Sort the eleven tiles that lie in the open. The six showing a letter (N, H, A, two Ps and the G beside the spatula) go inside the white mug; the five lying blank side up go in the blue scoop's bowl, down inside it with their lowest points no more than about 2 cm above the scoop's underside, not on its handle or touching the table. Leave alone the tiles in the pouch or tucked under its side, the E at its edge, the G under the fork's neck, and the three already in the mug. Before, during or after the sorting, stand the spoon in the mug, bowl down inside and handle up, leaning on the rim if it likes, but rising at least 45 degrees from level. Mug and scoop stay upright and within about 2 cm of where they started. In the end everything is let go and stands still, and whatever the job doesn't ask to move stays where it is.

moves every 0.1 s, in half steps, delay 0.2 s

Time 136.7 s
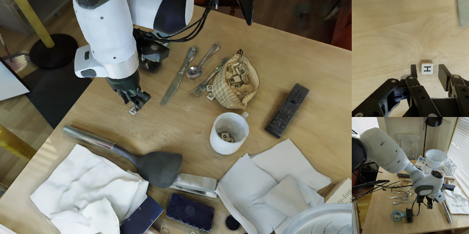C562 R471646336499600502580502440036e498507423

R497534489
R497530489
R499528489
R499528489
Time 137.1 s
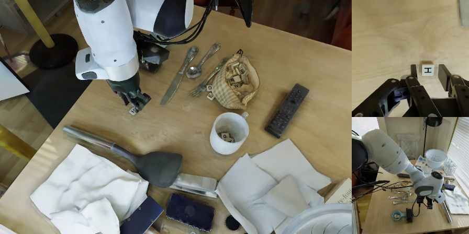C562 R471647336499600502580502440036e497508422

R499528489
R498526491
R498520493
R499510496
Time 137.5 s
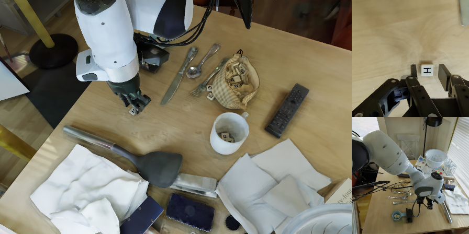C562 R471649335499600501580501440036e497509422

hold
R500494498
R502494500
R501496502
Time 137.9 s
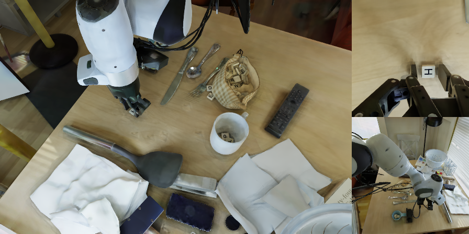C562 R470651334499600500580500440036e496511421

R501496504
R501496504
R501496504
R501496504
R501496504
R501496504
R501496504
R501496504
R501496504
R501498504
R500498506
R500498506
R502500507
R501500504
hold
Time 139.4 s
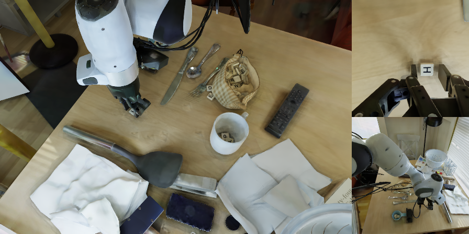C562 R470651334499600500580500440036e496510421

hold
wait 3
R500502500
R500502500500500500465
R500502500500500500465
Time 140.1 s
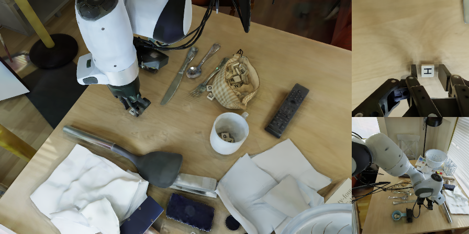C562 R470651334500600500580500440036e496510421

R500502500500500500468
R500502500500500500477
R500500500500500500484
R500500500500500500484
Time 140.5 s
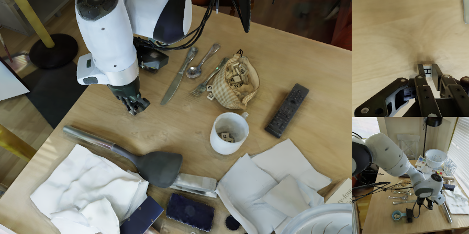C562 R470651334500600500580500440017e496510421

R500500500500500500484
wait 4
R500478500
R500454500
R500414500500496500490
R500382502500490500490
R513360499501484502490
R526352496501480502490
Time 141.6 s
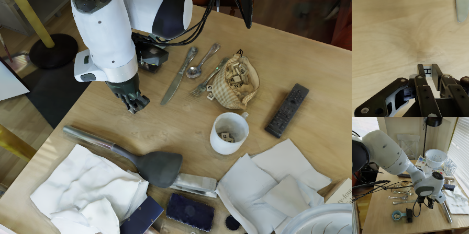C562 R471645333501600500581499441017e497507423

R550386490503480505490
R566424486502482507490
R573460480502484507490
R552486482502488507490
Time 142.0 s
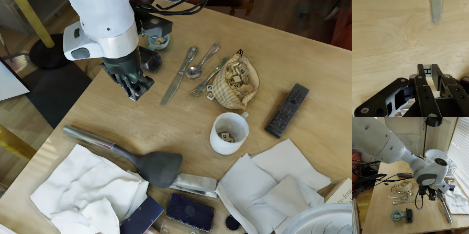C562 R477625331503600499585497448017e498498430

R552494474502490509490
R554494466500490508490
R565490457500490508490
R550494459500494506490
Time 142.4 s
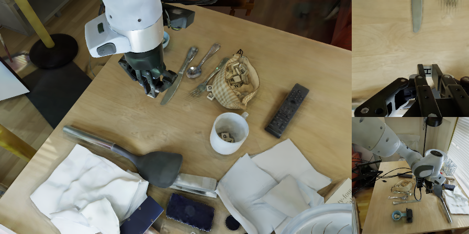C562 R488621330503600500589498455017e502496432

R555496456500494506490
R556500452500494508490
R565500447500492508490
R551504453500496508490
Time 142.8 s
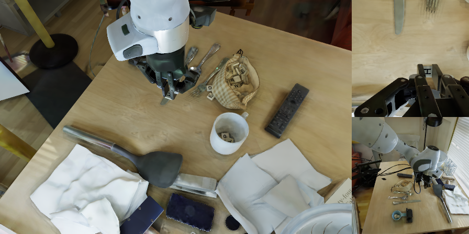C562 R499618326503600500592497461017e505496431

R556504450500494508490
R559502449502494509490
R568500445500492508490
R552502449500496508490
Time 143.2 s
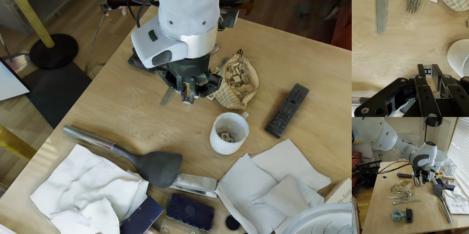C562 R510617322503600500594497466017e508498430

R557506448500494508490
R559508447500494508490
R570508444500492508490
R552510449498496510490
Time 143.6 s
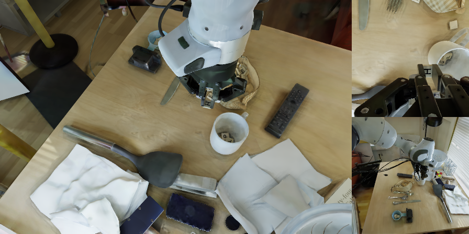C562 R520615318504600501596497472017e511502428

R547536454498494510490
R540560459498494510490
R533570461500494508490
R519578466498496508490
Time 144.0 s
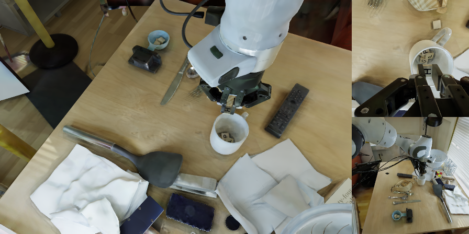C562 R531616315503600501597497477017e514506425

R506574469498498508490
R497566470496498507490
R493548469494500507490
R493542469492500506490
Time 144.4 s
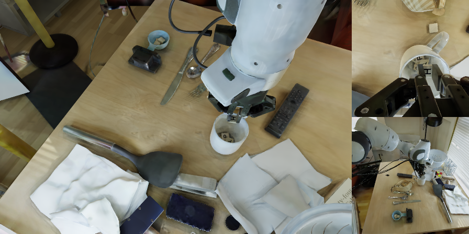C562 R535625314502600503598498480017e516512421

R493536471493500504490
R494536474493500504490
R494536474495500505490
R494530476495500505490
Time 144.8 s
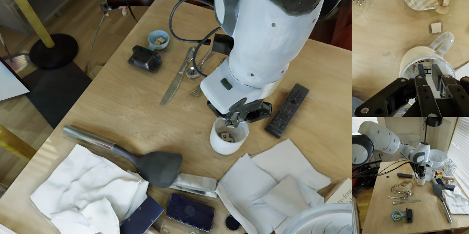C562 R535629314502600503598499480017e517514420

R494530474495500505490
R494530474493500504490
R494534474493500504490
R494532474493500504490
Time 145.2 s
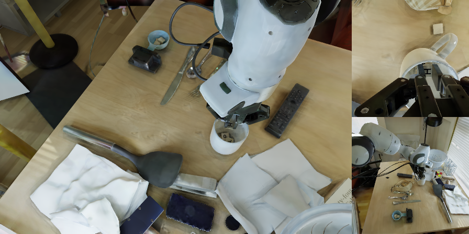C562 R534632314502600503598499480017e517516419

R494526476495500505490
R496520476495500505490
R496516474495500505490
R496514474493500504490
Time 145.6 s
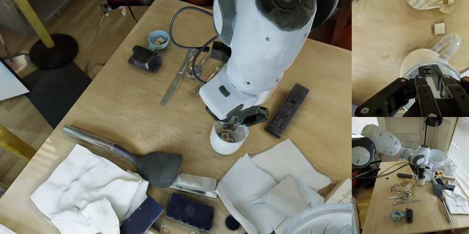C562 R534634314501600503598499480017e517517419

R494514476495500505490
R495514480495500503490
R496512484
R499508489
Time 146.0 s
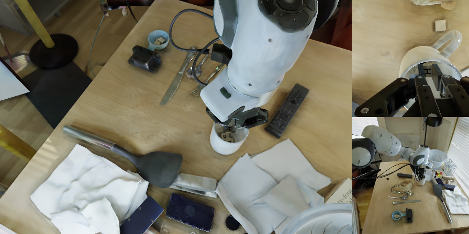C562 R534635312500600502598500482017e517518418

R499502496
hold
R501496502
R501496502
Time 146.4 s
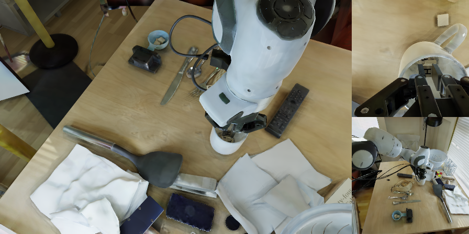C562 R534637310500600500598500481017e517520417

R501496504
R499498504
R499498504
R499498504
R499498504
R499498504
R499498504
R499498504
R499498504
R499498504
R499498504
R499498504
R499498504
R499498504500500500514
R499498504500500500508
R499498506500500500508
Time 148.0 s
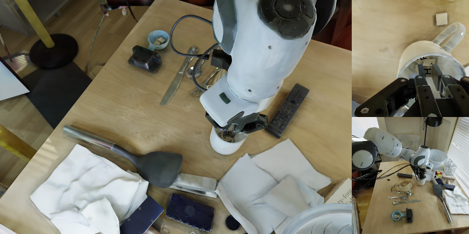C562 R534636310500600500598500481017e517520417

R499498504
hold
hold
hold
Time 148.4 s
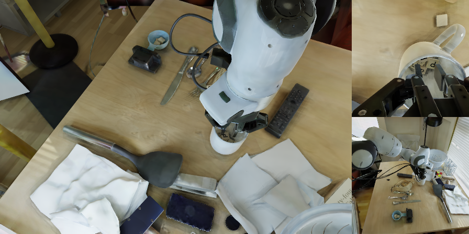C562 R534636311500600500598500481024e517519417

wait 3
R500480498
R500458498
R502422499
R501396504500500502500
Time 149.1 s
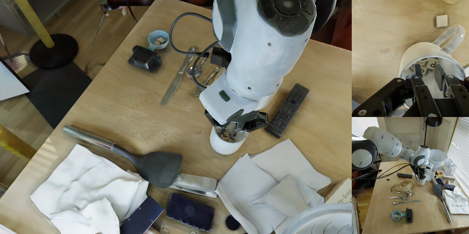C562 R534635311500600500598500481024e517518418

R518388534491496504500
R534390562480492505500
R547432589476490506522
R552472604476490506522
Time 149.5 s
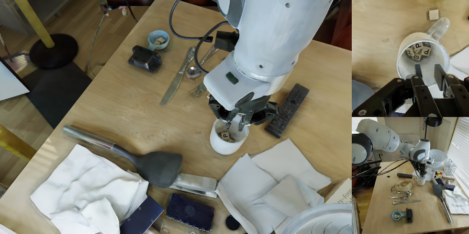C562 R535622309500600496598499482024e516511422

R544502608478492507518
R531538590476494506509
R517556570476494504500
R507554547481496503500
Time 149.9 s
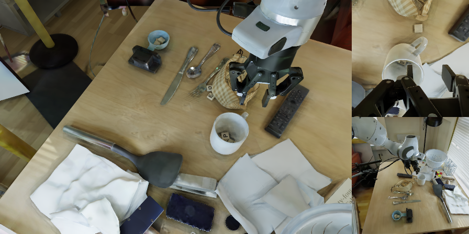C562 R545616321499599483599499488046e519498433

R495552526483498504500
R490544506484498504500
R491538494486498505500
R493526486489500503500
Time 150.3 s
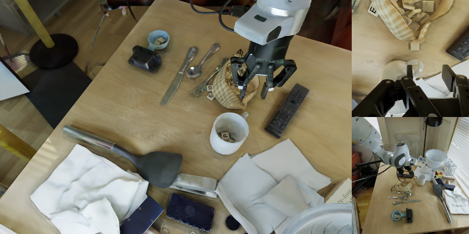C562 R548625330498596474600499492046e522495436

R494526482493500502500
R495526480495502503500
R493526478
R493526478
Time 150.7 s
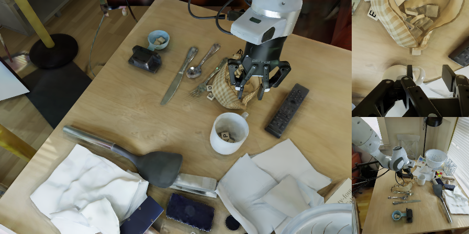C562 R547629331498595470600499493046e523496436

R496526476
R496526476
R496526476
R496520474
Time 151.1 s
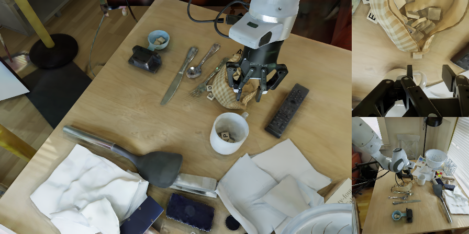C562 R547632332498595470600500493046e524497435

R496516474
R497510472
R497506472
R497506472
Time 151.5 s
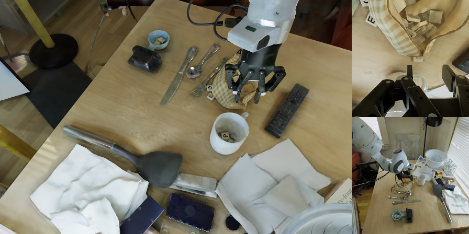C562 R547634332498595470600500493046e524498434

R497506472
R498506475
R501506480
R501504488
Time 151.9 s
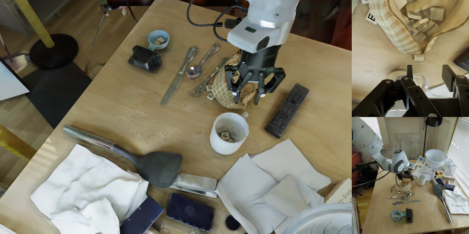C562 R546634331498595469600500492046e525499434

R501502494
hold
hold
R499498504
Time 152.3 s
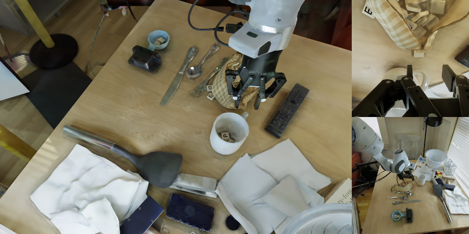C562 R547635328497595468600501492046e526501432

R499498504
R499498504
R499498504
R499498504
R499498504
R499498504
R499498504
R499498504
R499498504
R499498504
R499498504
R499498504
R499498504
R499512498
R498528491
R498544485
R498560477
R501554473
R504554468
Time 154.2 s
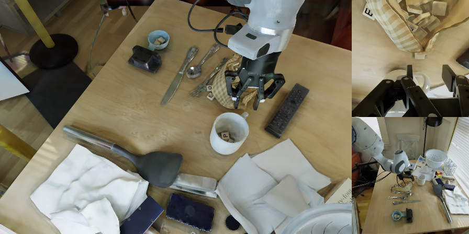C562 R546637329496595469600501492046e526502432

R508550467495498497500
R510540469495498497500
R509538471495498497500
R509536471
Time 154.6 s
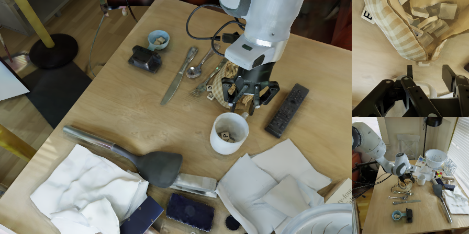C562 R545643328495595470600502492046e527506429

R509532473
R509532473
R509534473
R508530475
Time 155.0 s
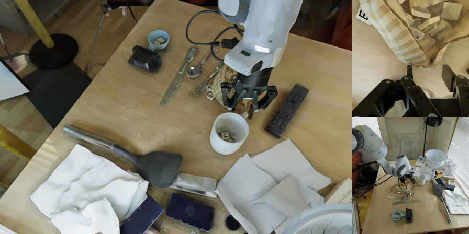C562 R545646327495595469600503492046e528508427

R508528475
R508528475
R510524478
R509522480497500495500
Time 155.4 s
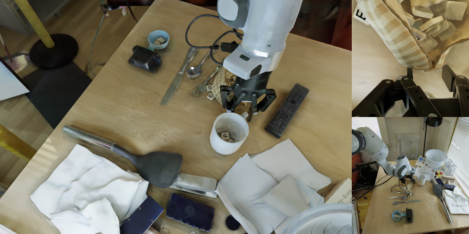C562 R545648326495595469600503492046e528510426

R511518480497500495500
R511516480497500495500
R511516482497500495500
R511516482497500495500
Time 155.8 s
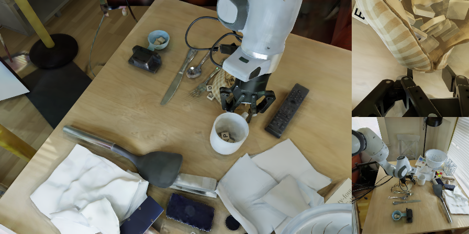C562 R545649326495595469600503492046e528511426

R508516485
R505512489
R504506493
R503500497
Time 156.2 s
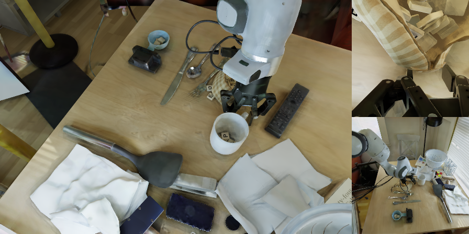C562 R546651324496595468600501492046e528513425

hold
R501500504
R501500504
R499500504
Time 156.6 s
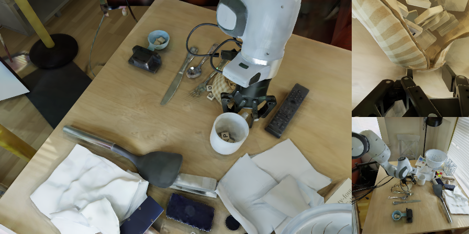C562 R546651323497594467600500492046e528514424

R499500504
R499500504
R499500504
R499500504
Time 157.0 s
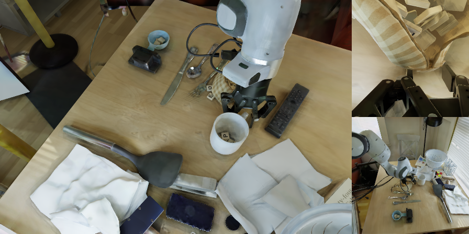C562 R546651323497595467600500492046e528514424

R499500504
R499500504
R499500504
R499500504
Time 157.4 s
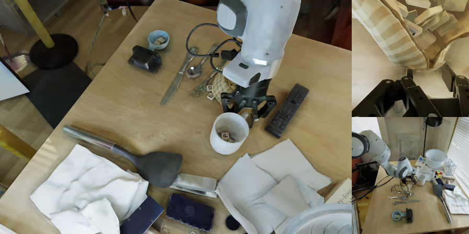C562 R546651323497595467600500492046e528514424

R499500504
R499500504
R499500504
R499498504
R499494504
R499494504500500500460
R499494504502500500460
R499496506502500500460
R499498506502500500467
R499498506502500500477
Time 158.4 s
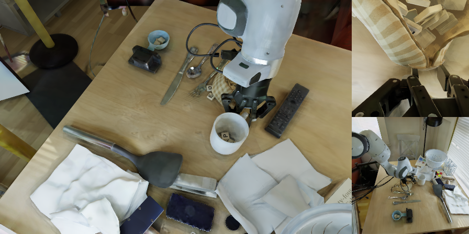C562 R546651323497594467600500493028e528514424

R499500506502500500484
R499500506502500500484
R499500506502500500484
R499500506
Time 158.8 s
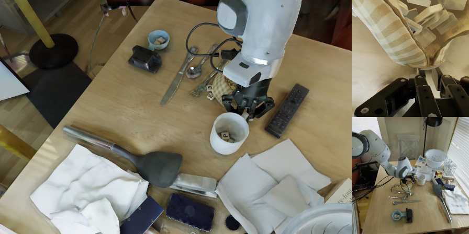C562 R546651323497595467600501493017e528513424

R499500506
R499500506
R499500504
R500486508
R501472513
R501448521
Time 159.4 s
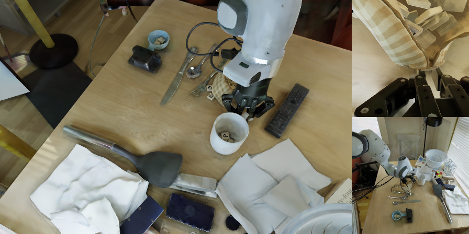C562 R546651323497595468600501493017e528513424

R502426523
R501398529
R497378534
R480368553498504500490
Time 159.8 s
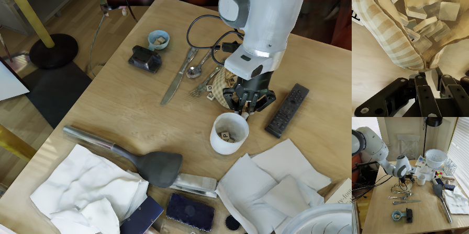C562 R547647327497595470600501493017e527508427

R463364571502506499490
R442396580504508499490
R428428581507510498490
R420456577505510497490
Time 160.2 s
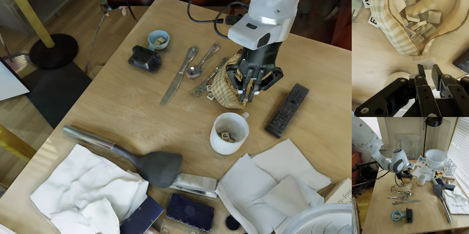C562 R546631334497596471600500492017e524496436

R437474552502506499490
R437480546502506499490
R438482542501508496490
R430482546503508497490
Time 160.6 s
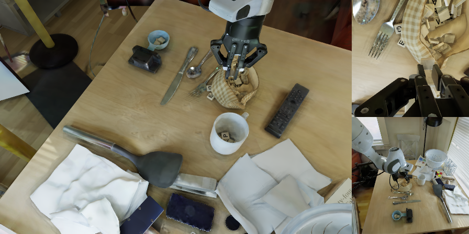C562 R536626347496597477599501488017e518487445

R440480532501508496490
R438478532499508496490
R437476536499508496490
R431478542501508496490
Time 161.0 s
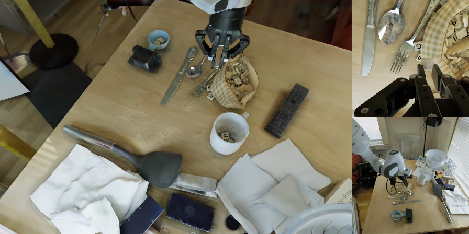C562 R527627356496598482599501484017e514484449

R443478529499506496490
R441476530499508496490
R438476534501508496490
R430478540501508496490
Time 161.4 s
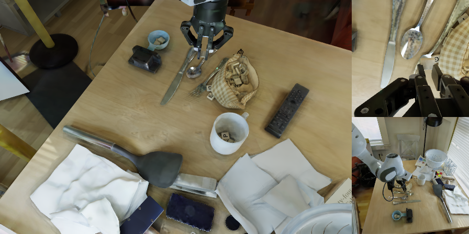C562 R519628365497599486598501481017e510481452

R441478528500508498490
R439478530499508498490
R436478533500508498490
R426478539501510496490
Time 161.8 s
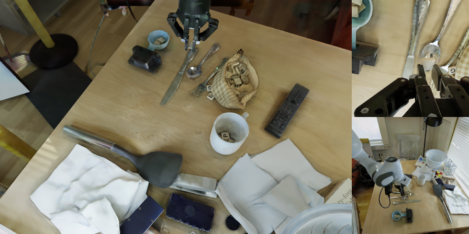C562 R510628373497599490598501478017e506479457

R438476525499508498490
R433476526499508498490
R432476530500508498490
R425478536500510498490
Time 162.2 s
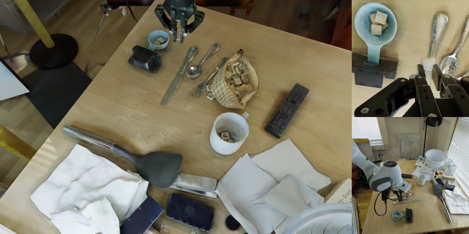C562 R502628382498600494597501475017e503477461

R436478523499510498490
R434486524499510498490
R433494528500510498490
R431500528500510498490
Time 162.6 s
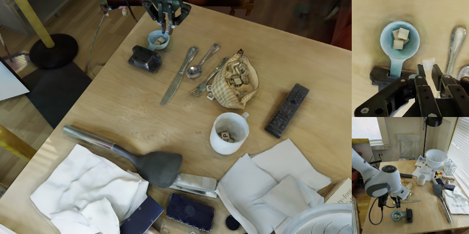C562 R494629391499600499596501472017e500475465

R440514518498508500490
R451522504496506499490
R463528493494506500490
R469522477491504502490
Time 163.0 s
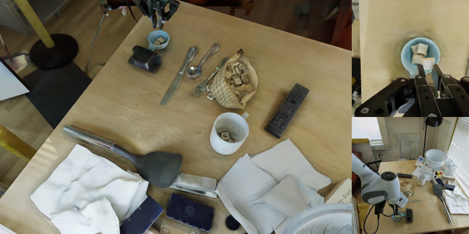C562 R487631399500600503595501469017e498475466

R471524470491504504490
R474522464490504506490
R475522462488502505490
R477520461488502505490
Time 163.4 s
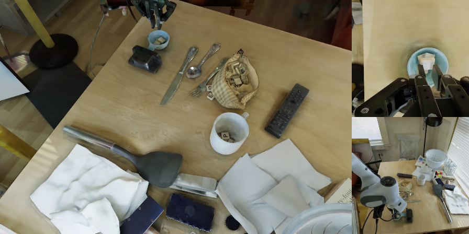C562 R485635403502600505595500468017e498476463

R477514459488502505490
R477512459488502505490
R477512459489504503490
R477514459489504503490
